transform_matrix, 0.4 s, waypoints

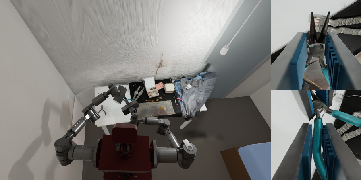R 471 21 154, 67 23 -70, 52 -82 23, 9. L 514 49 144, 14 -31 -94, 91 -33 24, 17. Camera -122 -37 1321, 54 -1 -84, 2 -100 3
right matrix: 0.524 0.523 0.672 0.471 0.521 -0.821 0.234 0.021 0.674 0.228 -0.703 0.154; gripper: 0.009
left matrix: 0.383 0.914 0.136 0.514 0.893 -0.329 -0.305 0.049 -0.234 0.238 -0.943 0.144; gripper: 0.017

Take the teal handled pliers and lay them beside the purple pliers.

right matrix: 0.531 0.519 0.671 0.472 0.512 -0.827 0.234 0.020 0.676 0.219 -0.704 0.155; gripper: 0.024
left matrix: 0.373 0.918 0.138 0.514 0.898 -0.320 -0.302 0.049 -0.233 0.236 -0.943 0.145; gripper: 0.000
